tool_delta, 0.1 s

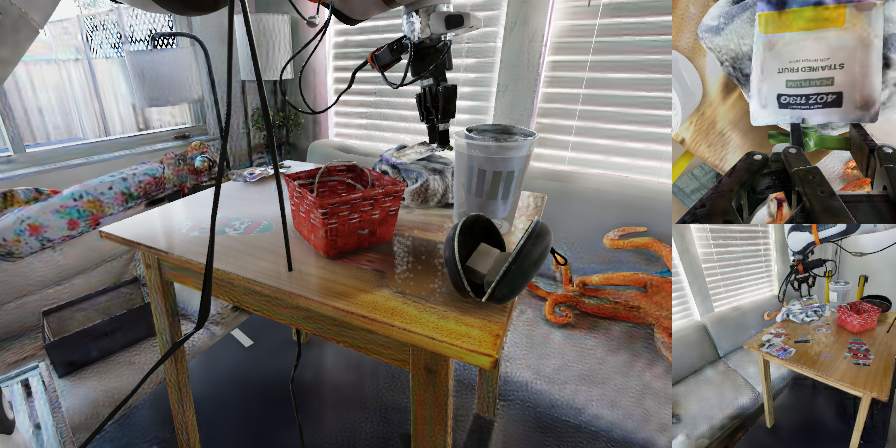R 190 148 751, 14 98 -15, -15 17 97, 39. Camera 248, -1 39 92, 100 2 0

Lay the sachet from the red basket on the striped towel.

R498500501500499500461
